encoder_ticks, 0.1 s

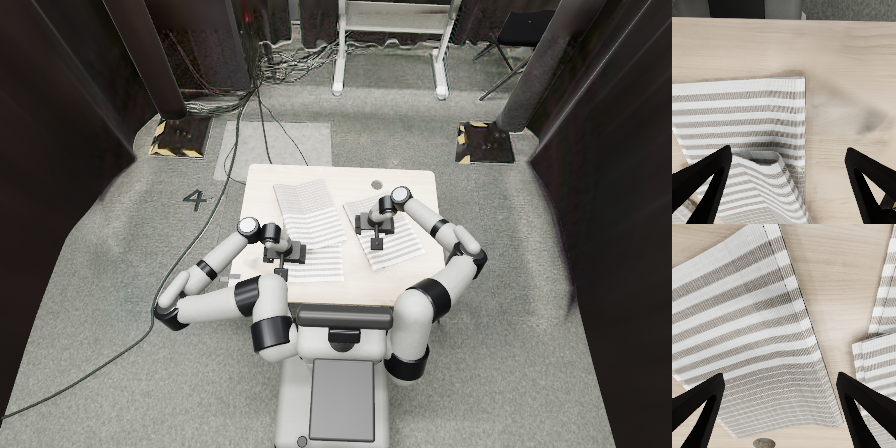R joints -56 37 -62 -85 -45 -52 -65, 440 -114 97, 1 -1 -100, -3 100 -1, 89. L joints -4 74 -7 -141 -23 -51 -92, 303 183 131, -2 0 -100, 0 100 0, 89. Camera -177 27 1299, 47 0 -88, 3 -100 2
1408,2470,1345,1080,1540,1459,1306,89,2004,2884,1966,442,1782,1466,999,89

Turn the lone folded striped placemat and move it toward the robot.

1421,2416,1377,1140,1474,1374,1342,89,2003,2881,1965,449,1780,1461,1000,89
